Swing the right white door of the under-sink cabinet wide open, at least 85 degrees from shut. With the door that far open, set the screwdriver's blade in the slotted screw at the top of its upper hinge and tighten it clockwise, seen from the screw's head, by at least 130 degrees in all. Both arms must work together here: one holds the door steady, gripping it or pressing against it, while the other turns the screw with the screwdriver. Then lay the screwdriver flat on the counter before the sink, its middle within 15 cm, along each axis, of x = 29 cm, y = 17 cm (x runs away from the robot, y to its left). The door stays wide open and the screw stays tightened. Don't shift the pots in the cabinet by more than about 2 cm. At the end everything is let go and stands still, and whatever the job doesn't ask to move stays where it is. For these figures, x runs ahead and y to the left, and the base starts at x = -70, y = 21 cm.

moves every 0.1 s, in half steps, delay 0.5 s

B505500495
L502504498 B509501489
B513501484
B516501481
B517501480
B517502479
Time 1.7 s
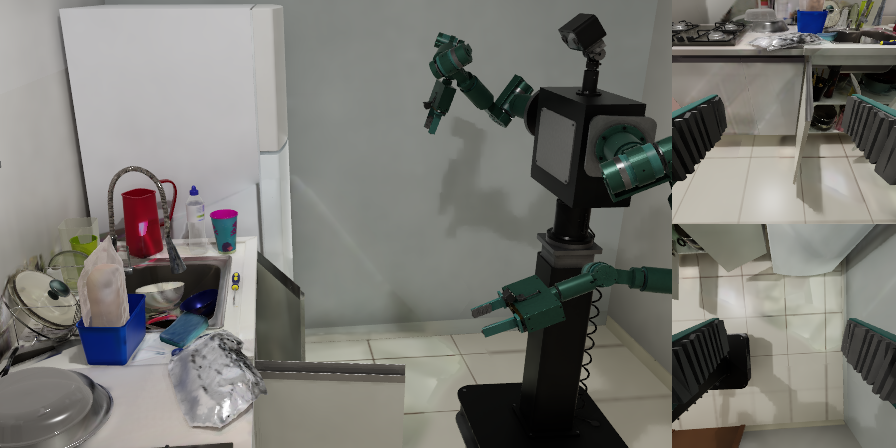C520 R585623829470595500495498600080e582559766 L581683578407536493492499600080e720663589 E500537

B517502479
B517502479
B517502479
B517502480
B517502480
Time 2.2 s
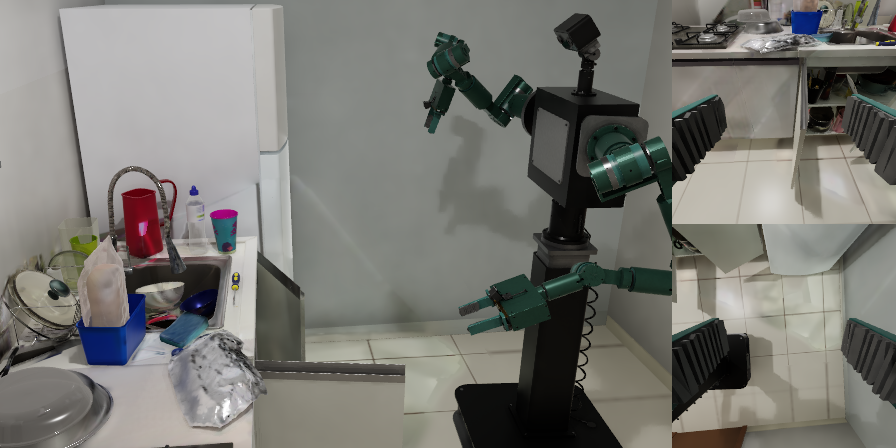C520 R585623832470595502499498600080e581559769 L571683581407536496496499600080e712663587 E500537

B517502479
B517502479
B517502479
B517502479
B517502480
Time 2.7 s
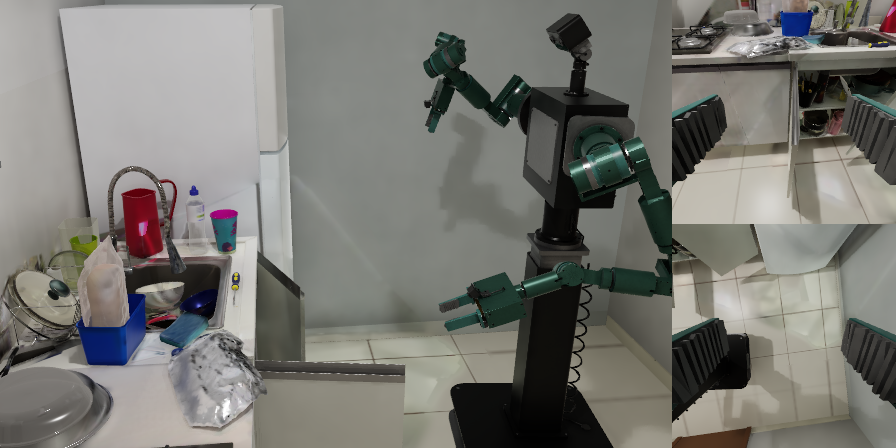C520 R587623836470595503504498600080e578559773 L560683586407536501501499600080e701663584 E500537

B517502480
B517501479
B517501479
B517501479
B517501479
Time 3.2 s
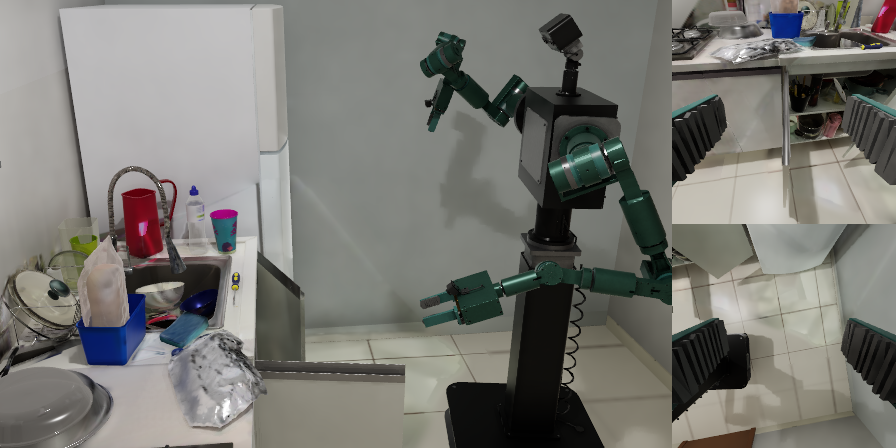C520 R588623839470595505510498600080e576559777 L547683591407536506506499600080e688663582 E500537

B517501479
B517501480
B517501480
B517500480
B517500479
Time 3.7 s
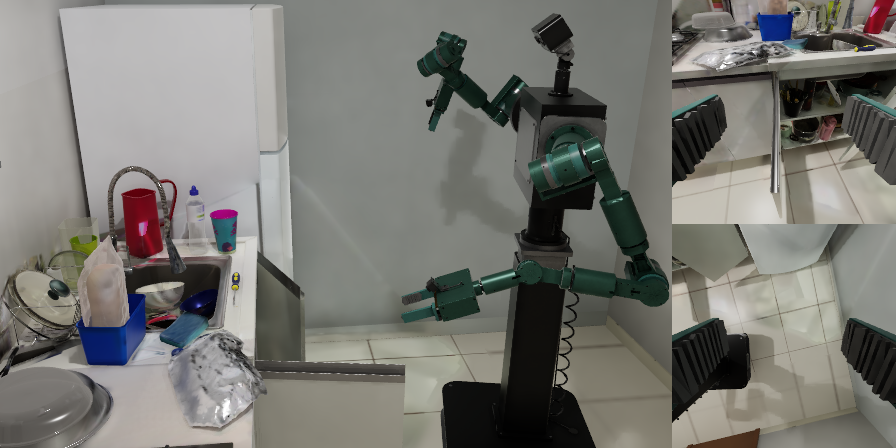C520 R589623842470595506514498599080e575559780 L537683596407536511511499599080e678663580 E500537

B517500479
B517501479
B517501479
B517501479
B517501479
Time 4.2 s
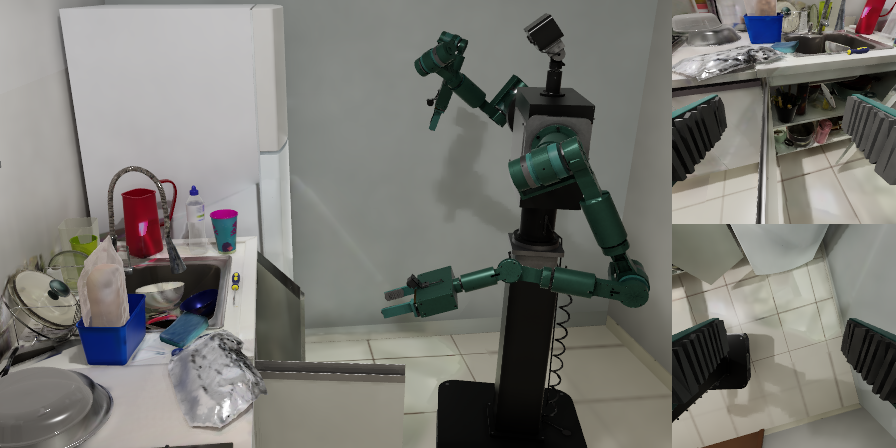C520 R591623846471595508520498598080e573559785 L525683603408536516516499599080e665663579 E500537

B517501479
B517501479
B517501480
B517501480
B518500480
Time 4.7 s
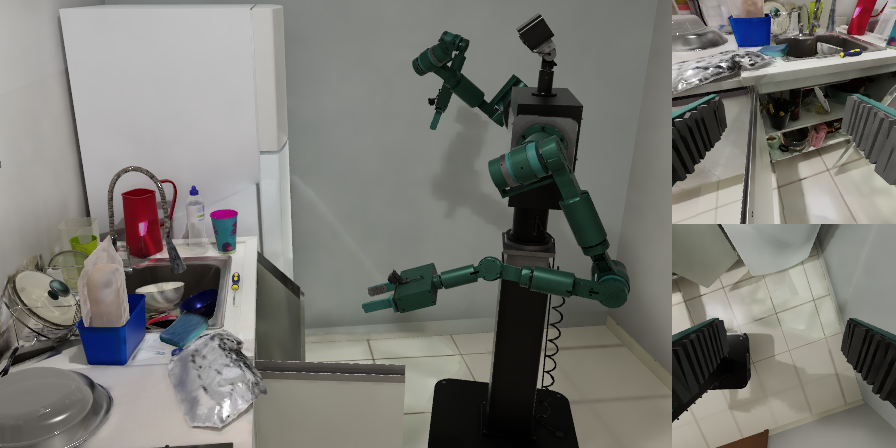C520 R592623848471595509524498597080e572559788 L516683609409536520521499598080e654663579 E500537

B518500479
B518500479
B517501479
B517501479
B517501479
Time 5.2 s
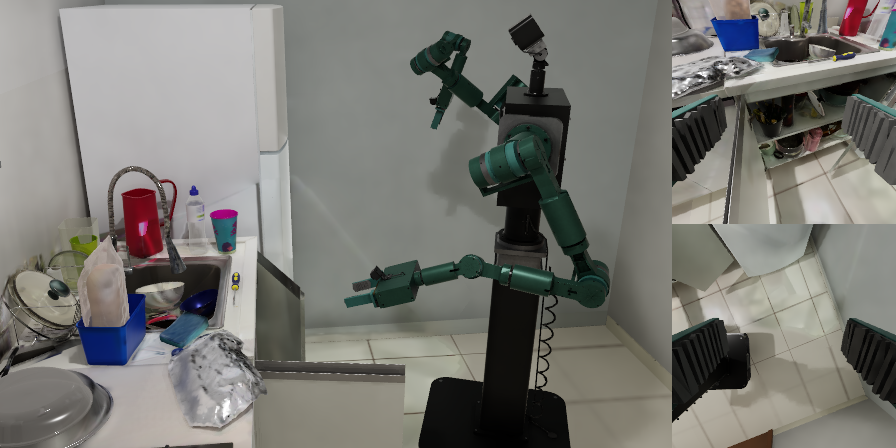C520 R594623852472595511530498596080e571559793 L505683617410536525526499596080e641663579 E500537

B517501479
B517501479
B517501479
B517501480
B517501480
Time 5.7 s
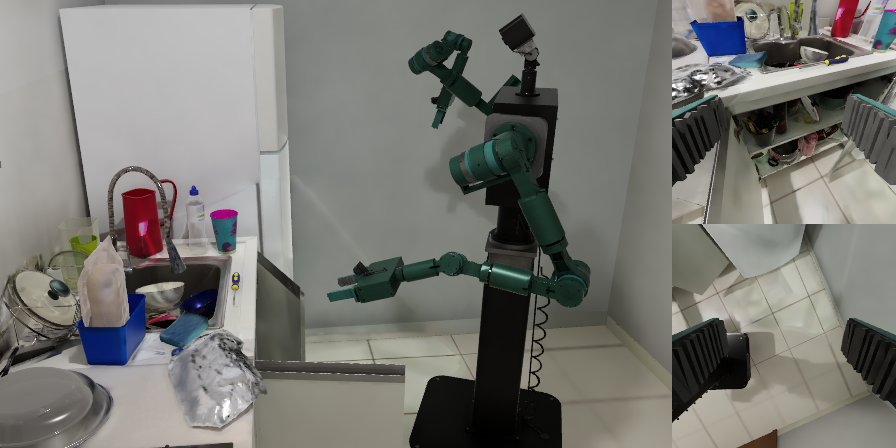C520 R597623855472595512534498594080e570559797 L495683624411536529531499595080e629663580 E500537

B517501480
B517501479
B518501479
B518501479
B518501479
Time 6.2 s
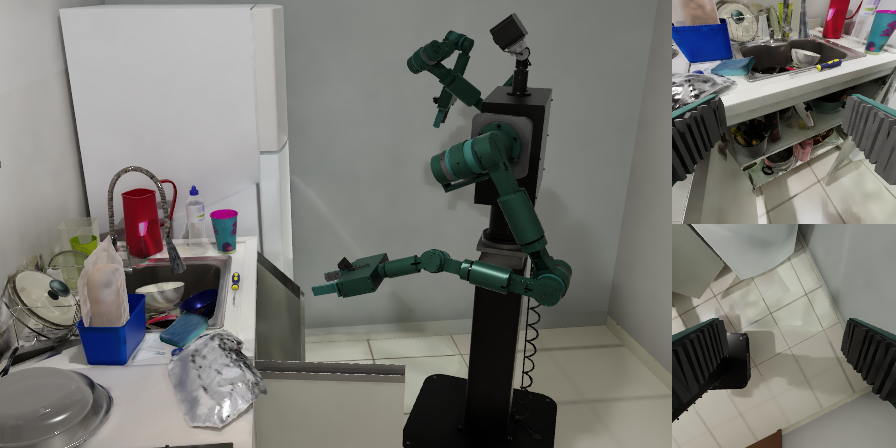C520 R598623857473595513539498592080e569559801 L487683632413536533535499593080e618663581 E500537

B517501479
B517501479
B517501479
B517501480
B517501480
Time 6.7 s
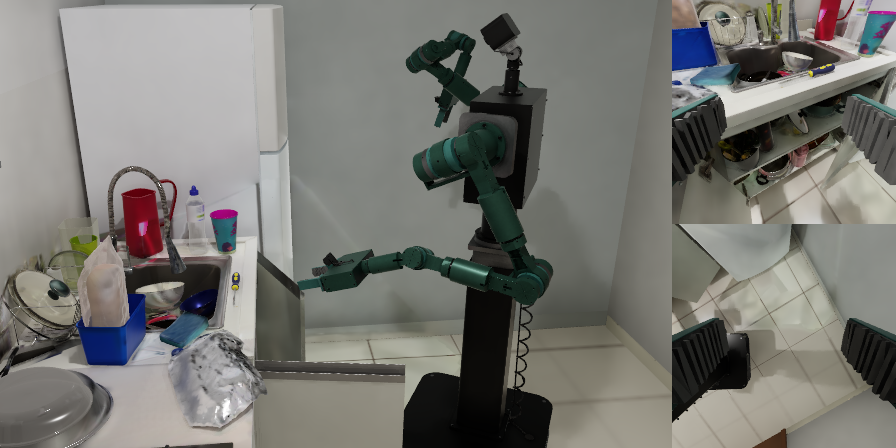C520 R601623860474595515544498590080e568559805 L477683641415536538541499591080e606663583 E500537

B517501480
B517501479
B517501479
B517501479
B517501479
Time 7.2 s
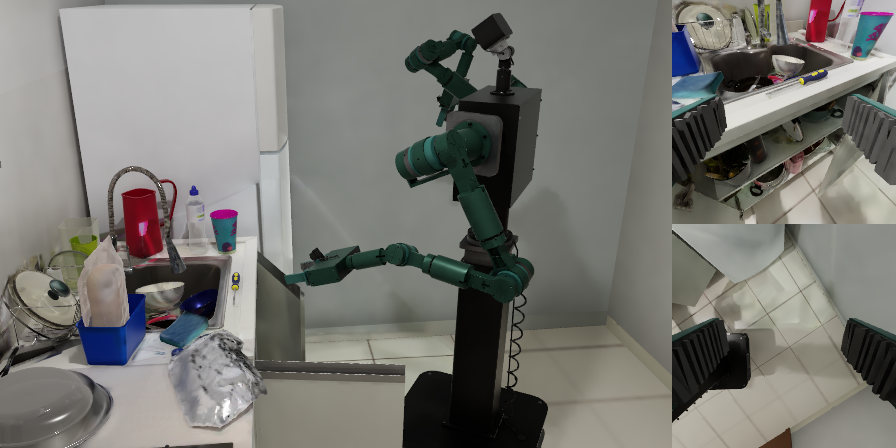C520 R603623862474595516548498588080e568559809 L469683649417536542545499589080e595663586 E500537

B517501480
B517501480
B517501479
B518501479
B518501479
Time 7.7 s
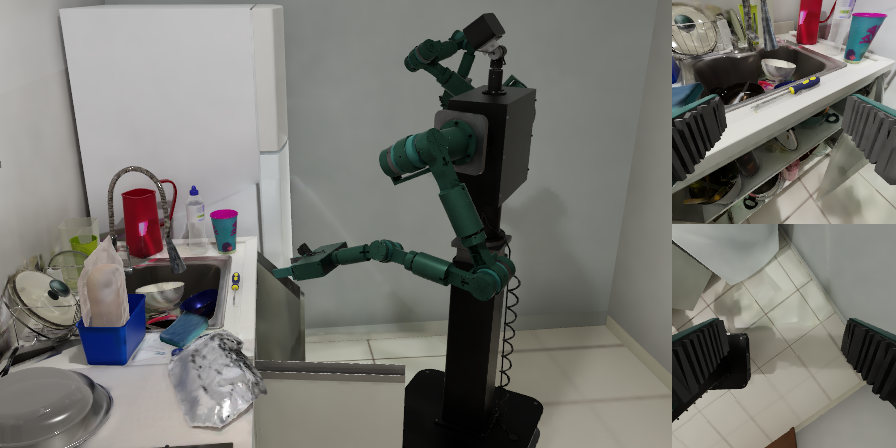C520 R606623865475595517553498585080e568559814 L460683660419536547550499587080e583663589 E500537

B518501479
B517501479
B517501479
B517501479
B517501480
